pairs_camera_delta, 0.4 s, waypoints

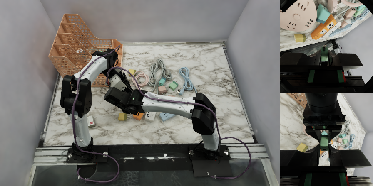R -47 11 908, -13 -38 92, 75 -64 -16, 27. L -54 -4 935, 60 56 57, 75 -64 -16, 27. Camera 948, 0 -50 -87

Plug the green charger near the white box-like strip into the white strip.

R: rotation rx=+0.2 ry=+0.0 rz=-0.1 grip=-27 | L: position x=+1 y=-1 z=-1 rotation rx=+0.1 ry=+0.3 rz=+0.5 grip=+17
